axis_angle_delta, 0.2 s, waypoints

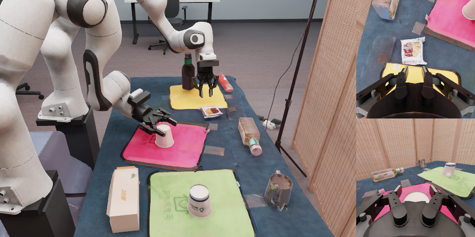R 453 -11 84, 81 -54 -23, -57 -82 -6, 70. L 642 294 80, 5 -35 -93, -99 -15 1, 36. Camera 447 -876 659, 4 85 -52, 100 -5 0

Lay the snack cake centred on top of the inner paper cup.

right position: 0.0 0.0 1.0; rotation: 0.60 0.79 -0.06 0.3; gripper: 7.0
left position: 0.0 0.0 0.0; rotation: -0.23 -0.83 0.51 0.4; gripper: 3.6
